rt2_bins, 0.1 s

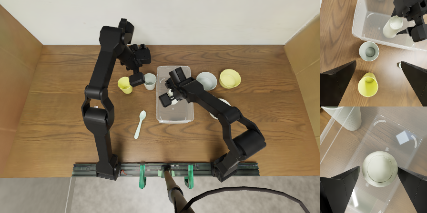R 371 -47 70, 33 18 -93, 48 -88 0, 72. L 426 112 201, 5 -34 -94, -98 -19 2, 86. Camera 62 31 788, 32 -1 -95, 0 -100 0

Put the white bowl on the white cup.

0 123 123 143 128 128 130 41 128 128 128 128 128 128 0
